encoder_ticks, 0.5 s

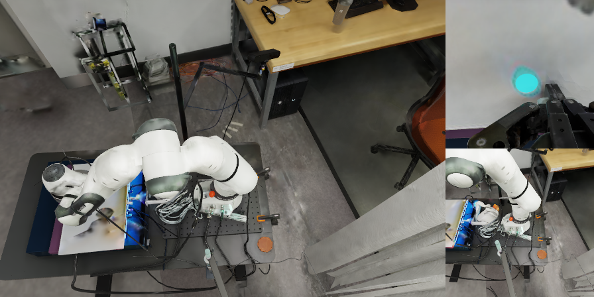R joints -142 27 -33 -118 29 150 -15, -637 -53 153, -20 -2 -98, 0 -100 2, 1. Camera -46 -470 1351, 3 49 -87, 100 -6 0
427,2355,1672,704,2376,3760,1874,1

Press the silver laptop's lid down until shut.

429,2375,1673,723,2361,3740,1870,41
